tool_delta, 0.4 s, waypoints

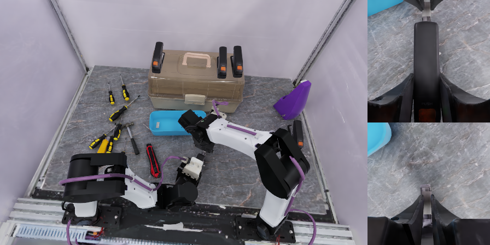R 107 788 410, 30 84 45, 86 -4 -50, 11. L 52 806 310, 45 32 83, 88 1 -48, 29. Camera 854, 1 83 55, 100 -1 0

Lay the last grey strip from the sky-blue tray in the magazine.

R496497497503498501489 L500500500500500500471
